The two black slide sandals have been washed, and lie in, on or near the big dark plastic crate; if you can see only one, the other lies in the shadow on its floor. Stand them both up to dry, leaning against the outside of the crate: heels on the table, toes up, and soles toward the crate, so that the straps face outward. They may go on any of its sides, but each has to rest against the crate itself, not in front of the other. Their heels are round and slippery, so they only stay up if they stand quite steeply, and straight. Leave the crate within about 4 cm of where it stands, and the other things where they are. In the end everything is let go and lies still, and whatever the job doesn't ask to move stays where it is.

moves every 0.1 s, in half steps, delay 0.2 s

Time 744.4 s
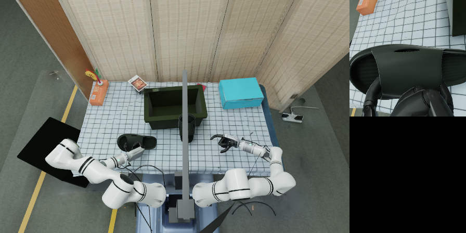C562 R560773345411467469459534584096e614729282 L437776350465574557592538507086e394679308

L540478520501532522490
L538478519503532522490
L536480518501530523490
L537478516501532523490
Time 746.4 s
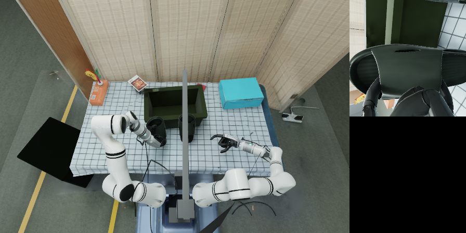C562 R560773345411467469459534584096e614728282 L472768365491558581518581444086e444652322

L509506509499508508490
L509504511499510508490
L506504508501508504490
L503502505
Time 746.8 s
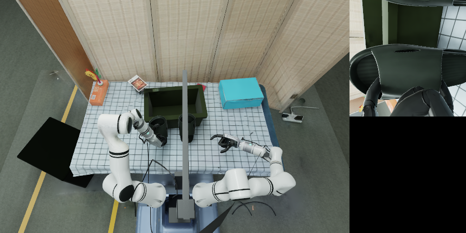C562 R560773345411467469459534584096e614728282 L474769367494558581511582443086e449654324

hold
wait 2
L499506502
L499512502
L497510501
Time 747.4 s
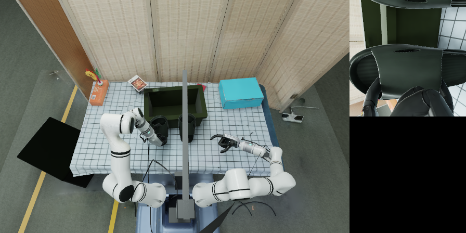C562 R560773345411467469459534584096e614728282 L475770367495557582508582443086e450655324

L499510502
L501514503
L500510500
L499510502
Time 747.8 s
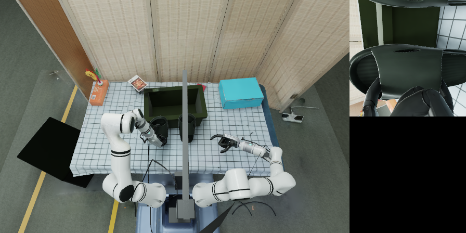C562 R560773345411467469459534584096e614728282 L475772367495557582508582443086e450656325

L499512502
L499510502
L500500500
L500500500
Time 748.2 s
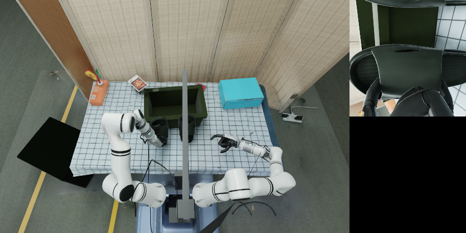C562 R560773345411467469459534584096e614728282 L475773367496557582508582443086e450657326

L500500500
hold
hold
hold
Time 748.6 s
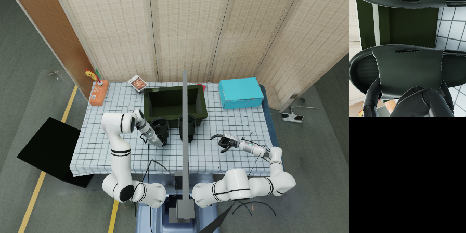C562 R560773345411467469459534584096e614728282 L475773367495557582509582443086e450657326

L498500499500500500522
L498500499500500500522
L498500499500500500515
L498500499500500500505
hold
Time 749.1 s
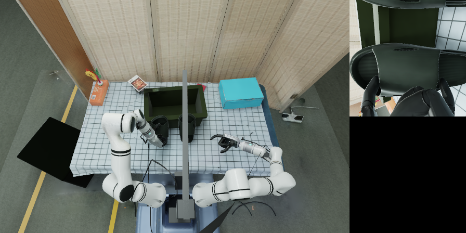C562 R560773345411467469459534584096e614728282 L475773367495557582508582443095e450657326

hold
hold
L499494491
L500486481
L503478472
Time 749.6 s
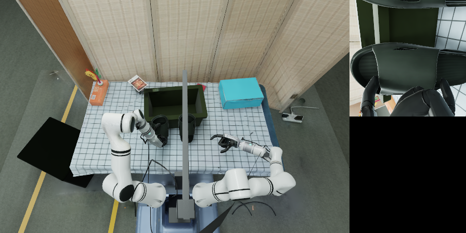C562 R560773345411467469459534584096e614728282 L475773367495557582509582443096e450656326

L505474466
L504472461
L503470461
L503464453
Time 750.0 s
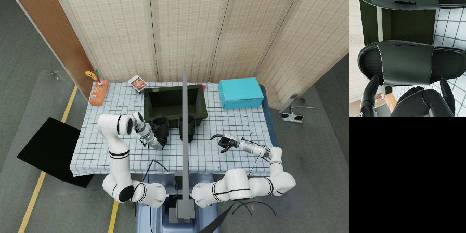C562 R560773345411467469459534584096e614728282 L475769361495557582508582443096e449651321

L504458444
L505474466
L503492492
hold
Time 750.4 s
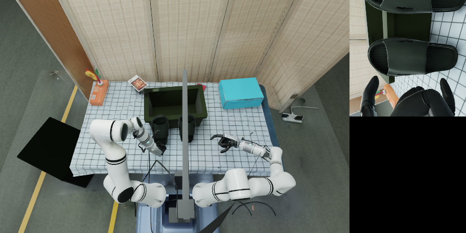C562 R560773345411467469459534584096e614728282 L476762351495558582508582443096e448644313

hold
hold
hold
hold
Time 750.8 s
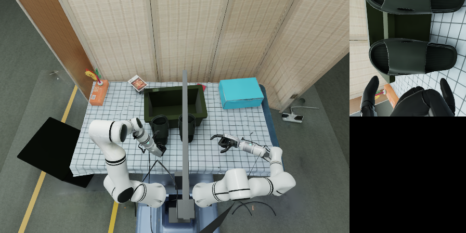C562 R560773345411467469459534584096e614728282 L476762351495557582508582443096e447644312

hold
hold
hold
hold
